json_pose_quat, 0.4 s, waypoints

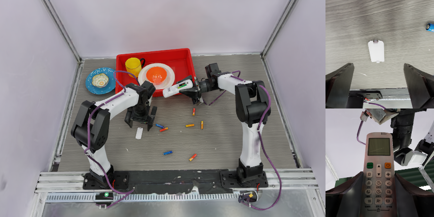R 383 -41 175, -18 98 -11, -98 -17 3, 47. L 249 159 51, 3 5 -100, -20 -98 -5, 83. Camera -176 18 947, 50 3 -86, -1 -100 -4
{"right": {"position": [0.383, -0.041, 0.175], "rotation": [0.422, -0.564, 0.484, 0.518], "gripper": 0.047}, "left": {"position": [0.249, 0.159, 0.051], "rotation": [0.026, -0.995, 0.100, -0.011], "gripper": 0.083}}

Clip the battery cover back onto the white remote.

{"right": {"position": [0.388, -0.042, 0.175], "rotation": [0.433, -0.565, 0.478, 0.514], "gripper": 0.036}, "left": {"position": [0.238, 0.159, 0.045], "rotation": [0.128, -0.966, 0.224, 0.014], "gripper": 0.084}}
